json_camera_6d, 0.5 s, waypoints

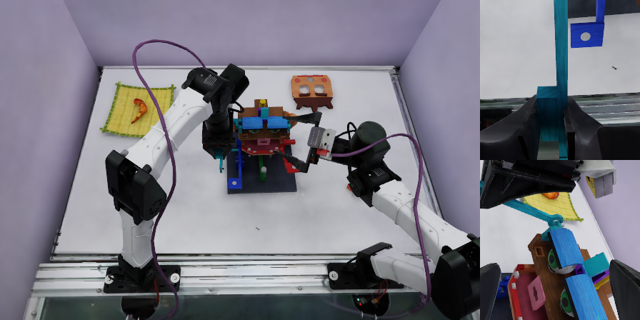R 103 -58 805, -96 -26 11, 26 -96 -8, 81. L -53 -19 875, 2 38 93, 100 1 -2, 18. Camera 954, 1 -49 -87
{"right": {"position": [0.103, -0.058, 0.805], "rotation": [-0.124, 0.053, -0.991, 0.257, -0.963, -0.084], "gripper": 0.081}, "left": {"position": [-0.053, -0.019, 0.875], "rotation": [0.014, -0.926, 0.378, 1.000, 0.007, -0.020], "gripper": 0.018}}

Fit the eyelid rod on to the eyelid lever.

{"right": {"position": [0.103, -0.057, 0.801], "rotation": [-0.108, 0.048, -0.993, 0.251, -0.965, -0.074], "gripper": 0.082}, "left": {"position": [-0.053, -0.014, 0.873], "rotation": [-0.047, -0.938, 0.342, 0.999, -0.039, 0.029], "gripper": 0.000}}
